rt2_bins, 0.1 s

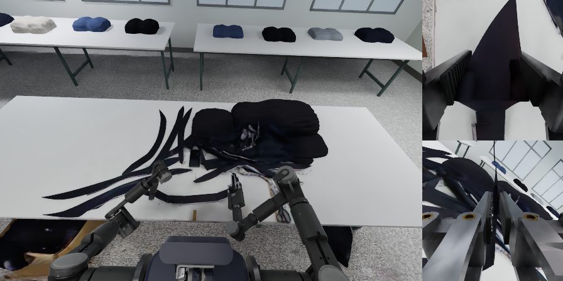R 549 -176 225, 99 0 -11, 6 -80 59, 8. L 486 327 89, -3 29 -96, 100 8 0, 48. Camera -53 -17 1211, 67 -1 -74, 1 -100 3

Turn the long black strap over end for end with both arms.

0 128 125 123 132 129 129 248 128 129 128 130 128 128 107
